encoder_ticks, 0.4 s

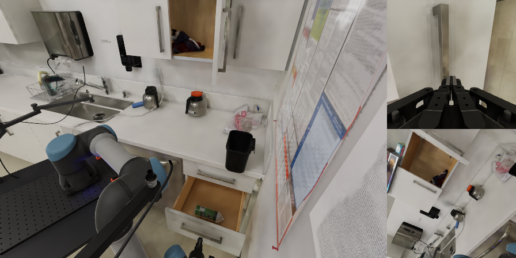R joints -267 -7 77 -116 -43 -48, 344 -497 -273, 70 51 -50, -44 -23 -87, 1. Camera 15 -805 770, 55 60 -57, 74 -67 0
-987,1965,2921,731,1555,1502,1

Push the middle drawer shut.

-954,1963,2939,688,1576,1538,0
